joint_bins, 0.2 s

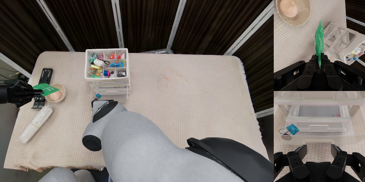R joints 65 18 -17 -135 -91 158 87, 392 138 89, 62 4 -78, 7 -100 0, 55. L joints 55 -2 -9 -138 -47 109 -26, 396 439 229, 33 -65 -69, 68 -34 65, 7. Camera 176 -26 847, 37 3 -93, 4 -100 -1

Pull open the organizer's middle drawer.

130 125 131 123 129 124 131 166 128 128 128 128 128 128 128 1
